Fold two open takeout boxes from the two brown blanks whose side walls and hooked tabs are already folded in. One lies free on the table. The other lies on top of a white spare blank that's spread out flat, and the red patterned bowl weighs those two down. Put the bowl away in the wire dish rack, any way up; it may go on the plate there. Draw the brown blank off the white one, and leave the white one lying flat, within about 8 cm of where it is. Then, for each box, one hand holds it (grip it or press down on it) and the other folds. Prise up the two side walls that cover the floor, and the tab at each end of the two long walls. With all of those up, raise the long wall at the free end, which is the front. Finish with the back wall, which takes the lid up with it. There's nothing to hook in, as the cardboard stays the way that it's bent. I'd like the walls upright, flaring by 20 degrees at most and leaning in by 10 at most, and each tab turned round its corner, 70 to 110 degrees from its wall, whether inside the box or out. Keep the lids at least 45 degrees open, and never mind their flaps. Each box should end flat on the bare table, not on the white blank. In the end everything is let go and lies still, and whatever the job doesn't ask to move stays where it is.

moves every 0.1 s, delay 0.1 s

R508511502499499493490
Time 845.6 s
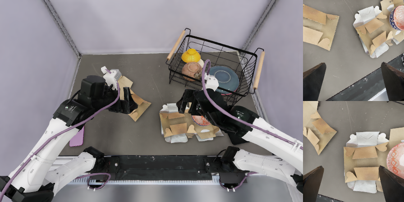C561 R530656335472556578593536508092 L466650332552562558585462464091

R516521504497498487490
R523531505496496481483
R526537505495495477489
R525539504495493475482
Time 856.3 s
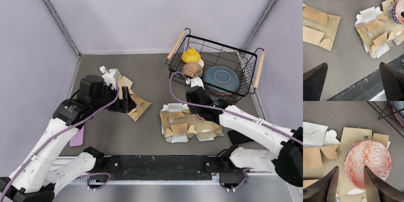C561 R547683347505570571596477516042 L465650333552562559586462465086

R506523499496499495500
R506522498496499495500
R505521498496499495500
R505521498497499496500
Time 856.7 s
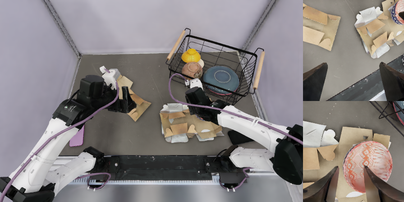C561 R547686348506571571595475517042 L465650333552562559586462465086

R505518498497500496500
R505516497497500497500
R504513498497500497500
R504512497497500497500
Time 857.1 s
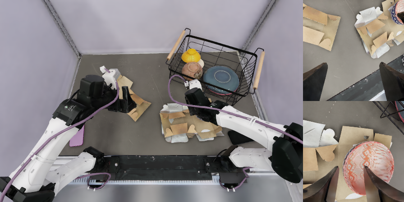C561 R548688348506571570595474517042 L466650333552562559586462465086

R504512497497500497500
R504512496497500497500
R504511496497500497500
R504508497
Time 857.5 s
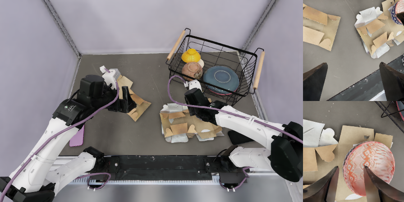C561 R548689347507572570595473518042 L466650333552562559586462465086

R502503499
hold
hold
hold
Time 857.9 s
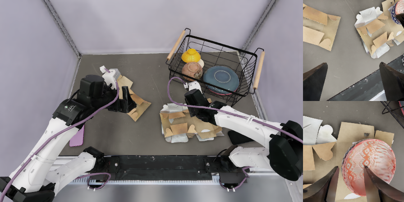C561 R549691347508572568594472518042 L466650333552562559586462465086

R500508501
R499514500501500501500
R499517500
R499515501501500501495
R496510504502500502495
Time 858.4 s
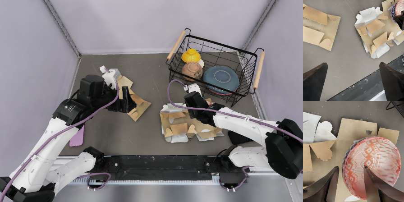C561 R549695346509573568594472518041 L466650333552562559586462465086

R496508504503500502500
R497508503502501502500
R498505502
R497505503
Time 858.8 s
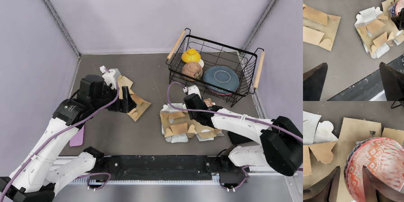C561 R549699346508572568594472518037 L466650333552562559586462465086

R497505502
R498507502
R499505501
R498501501
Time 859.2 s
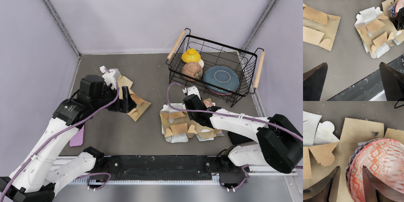C561 R549701347508572569594472518037 L466650333552562559586462465086

R498499501
R499499501
hold
hold
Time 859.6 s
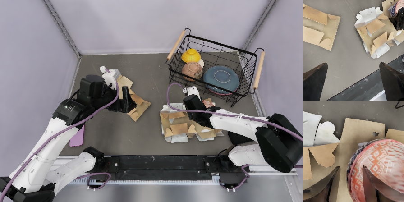C561 R549701347508572569594472518037 L466650333552562559586462465086

R499499500501500501462
R500499500501500501462
R500499500501500501476
R500498500501500501490
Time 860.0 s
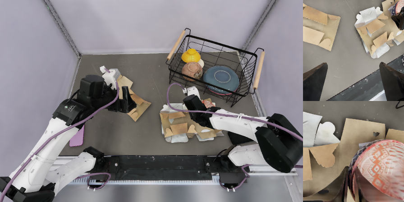C561 R549701347508572569595473518010 L466650333552562559586462465086

R500499500501500501490
R500499500501500501490
hold
hold
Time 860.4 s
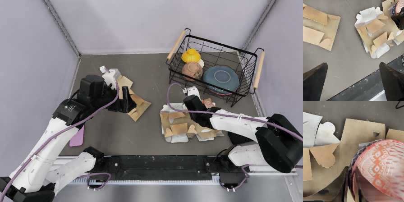C561 R549701347507571570595473518010 L466650333552562559586462465086

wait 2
R499495500
R499491500
R499482500
R499474501
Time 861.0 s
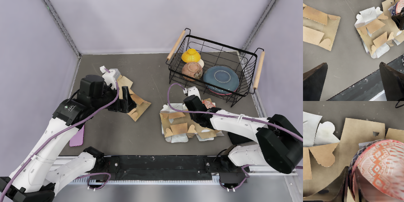C561 R549701346507572569595473518010 L466650333552562559586462465086

R498475503
R495478507
R494484508
R494487507
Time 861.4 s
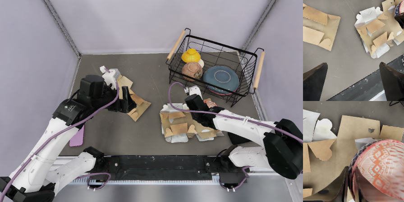C561 R550698345508572569595473518010 L466650333552562559586462465086

R494487507
R493487508
R493488508
R495491506
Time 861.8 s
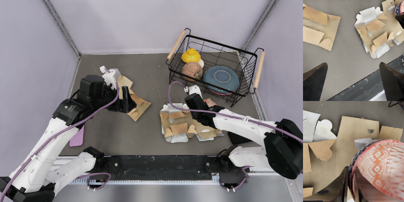C561 R549696346508572569595473518010 L466650333552562559586462465086

R498496502
hold
hold
hold
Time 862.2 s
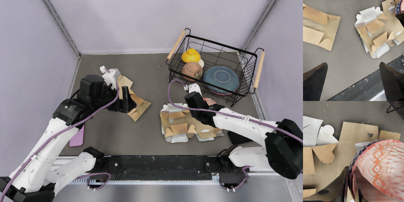C561 R549695347507571570595474517010 L466650333552562559586462465086

hold
hold
R500494501 L500501500500500500460
R500487501 L500500500500500500460
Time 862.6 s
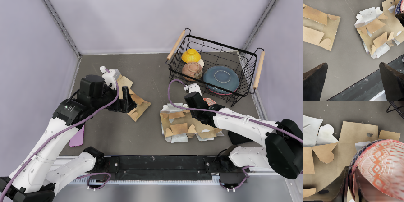C561 R549695347507572570595473517010 L466650333552562559586462465080

R500472501 L500500500500500500465
R500460501 L500501500500500500492
R501458500 L500501500500500500495
R503459498
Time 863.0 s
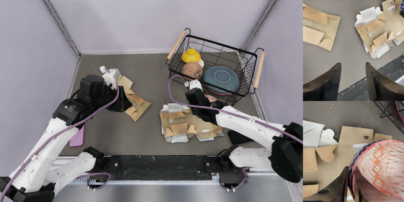C561 R548686348506570571595475517010 L466650333552562559586462465041

R506463495496501497490
R507468494495501496490
R507465494496503497490 L490504509500501500500
R507463495497505497490 L480507519500503501500
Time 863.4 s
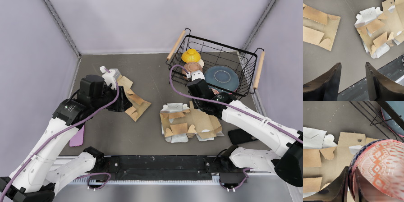C561 R547672349506570571595475517010 L466650333552562559586462465040

R508466495497506497490 L475509524500504501500
R512466503497508497490 L474510526501508501500
R518471511497509495490 L478508525502512500500
R519479514496509494490 L481504523503513499500
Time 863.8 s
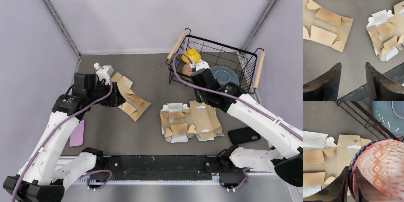C561 R547658350507569572597478513010 L456655341548565558588463469040

R523489523496509494490 L481499525506513499500
R525497529496508495490 L481498525506514499500
R524502531496507495490 L481499524505513499500
R522504535496505496490 L479502525505512499500
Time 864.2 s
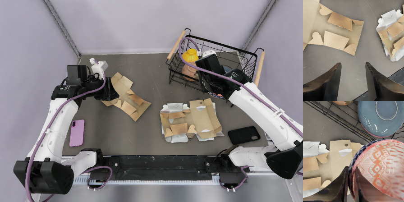C561 R554651357516570570597476502010 L447657350550566556586464465040

R518505537497502497490 L479503524504512499500
R515505537498501499490 L480503521503511498500
R516505541498502499490 L478503523503511498500
R515504544499502500490 L478505523503511498500
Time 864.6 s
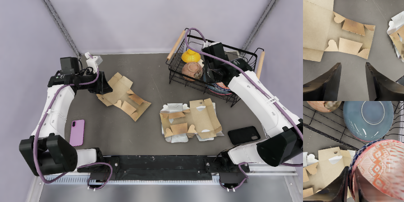C561 R563652366523572566596473495010 L439660359552566554585466459040

R512503543500501500490 L480504520502511498500
R514504544501502500490 L479505521502511498500
R515504544501502500490 L478505521502510498500
R514503544501502500490 L479504519502510497500
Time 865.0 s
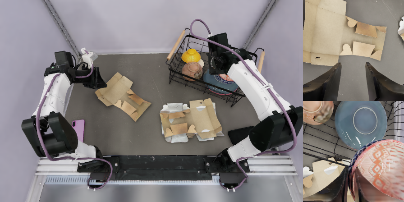C561 R569652377527572564596473490010 L430663368554566551583468454040

R516503546501503501490 L478506520501509497500
R517504546501503500490 L479506520501510497500
R516504542501502500490 L481505518501509496500
R518509541500503500490 L483512517500509496500
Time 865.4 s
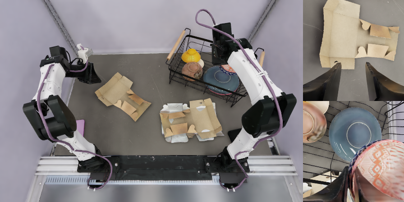C561 R575651390531571563595474483010 L421665377556567549581470449040

R518514540499503500490 L485518516500508496500
R516515538498503500490 L489519515500508496500
R513529530498502500490 L496527511500507495500
R509538521497502500490 L502530507500506495500
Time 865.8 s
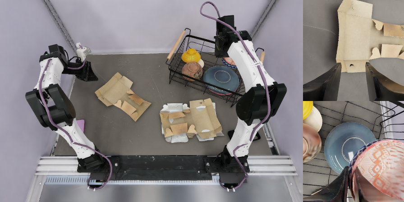C561 R581653402535570562594474477010 L414672384558568546578471445040

R506542515497502500490 L506530505501505495500
R503535513 L506521504502504495500
R502537511 L508520503502504495500
R501536507 L509517503502503495500
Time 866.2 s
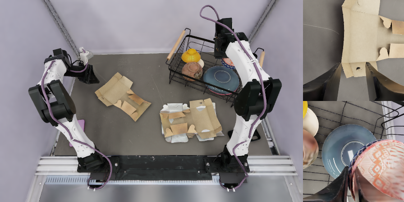C561 R583660405536572560593473476010 L413680386559568543577470443040

R501534506 L510518501502503495500
R501531505 L511518501501502495500
R501525506 L511515501501502495500
R501522506 L512513501501502494500
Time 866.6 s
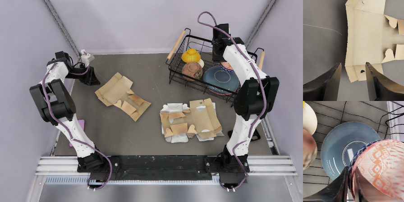C561 R583667405536573559593473476010 L413685387558568544577472443040

R501521505 L512511500500502494500
R501521504 L512512499499502494500
R501521504 L512512498499502494500
R502519503 L512510497499502494500
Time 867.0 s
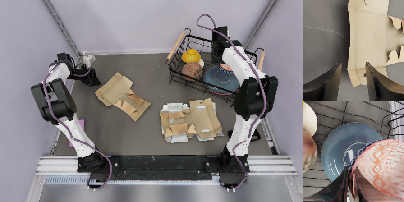C561 R583670406536572559593473476010 L414688388558568545577473442040

R502516503 L512508496498502494500
R502514503 L511505497498501494500
R502513502 L511504497498501494500
R501513502 L511503496498501494500
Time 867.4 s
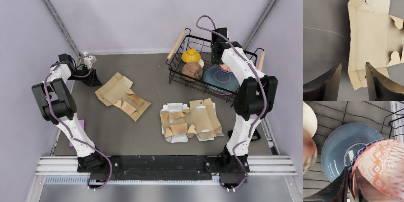C561 R583671406536572560593473476010 L414689389558568545576473441040

R501512501 L510503496498501494500
R500509501 L509503495498502494500
R500506502 L507502497499501495500
R499505501 L505501497499501497500
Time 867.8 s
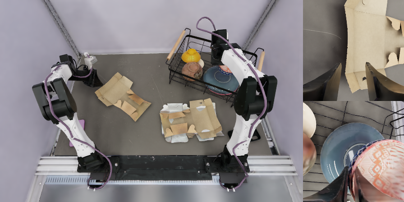C561 R583673407536571560593473475010 L416690388561566544575470441040

R499504500 L503499498
R499502499 L501498500
L500498500
hold
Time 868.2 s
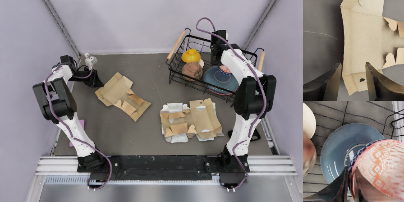C561 R583674407536572560593473476010 L417691388563565543574468441040

hold
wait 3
L499498501
L499498501
L498498501
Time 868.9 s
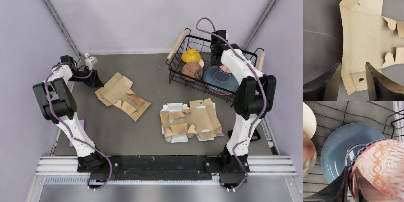C561 R583674407536572560593473476010 L417691387563565543574467441040

L499499501
hold
hold
hold
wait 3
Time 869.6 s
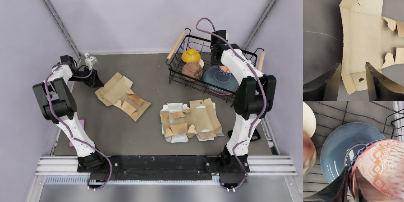C561 R583675407536572559593473476010 L417690387563565543574467441040

hold
R501507501
R501512501
R501517502
R501515502
R501512504
R501510505503500500490
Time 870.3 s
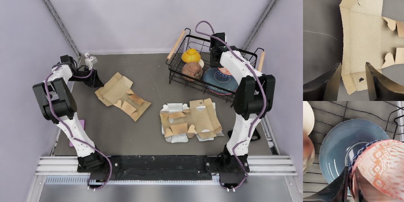C561 R583678406536573558593473477010 L417690387563565543574467441040

R501511505503500500490
R502512505
R502511505
R502511505
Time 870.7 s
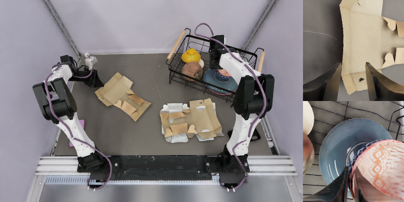C561 R583681406536573558593473476010 L417690387563565543574467441040

R502509505
R502507504
R502504504
R502503504
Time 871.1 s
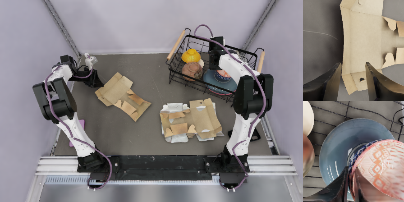C561 R583683406536573559593473476010 L417690387562565543574468441040

R502503503
R502503503
R502503502
R502502502
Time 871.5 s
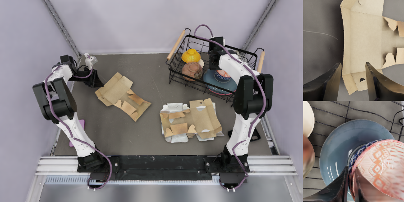C561 R583683407536572559593473476010 L417690388562565543574468441040

hold
hold
hold
R500502500
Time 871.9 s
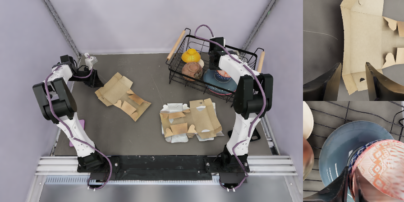C561 R584684407536572560593474475010 L417690388562565543574468441040

R500504499
R500506499
R500508499
R499508500
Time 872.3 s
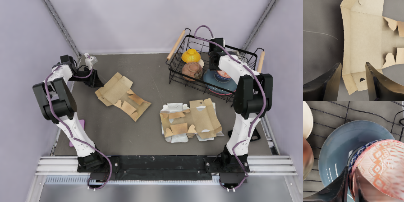C561 R584685407536572560593473476010 L417690388562565543574468441040

R499507501
R499507501
R499508500
R500510499
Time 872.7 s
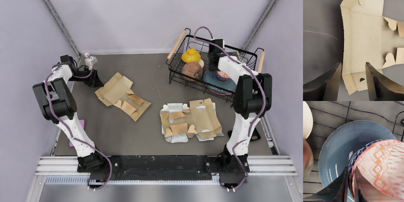C561 R584686407536571560593473476010 L417690388562565543574468441040

R500512498
R500513498
R500513497
R500513496
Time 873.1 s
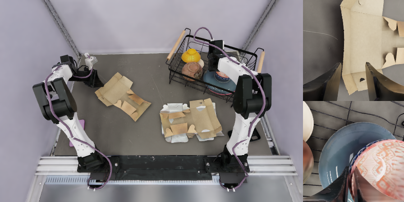C561 R584687408536570562593474476008 L417690388562565543574468441040

R499513495497501501492
R500500500500500500492
hold
hold
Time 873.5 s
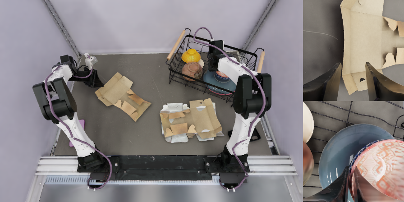C561 R584687409536569562593474476008 L417690388562565543574468441040

hold
R500501500500500500526 L498502502498500497500
R500501500500500500526 L496504505496501495500
R500501500500500500524 L495505506494501493500
R500502498 L496510505493501492500
R500502497 L507525498492501492500
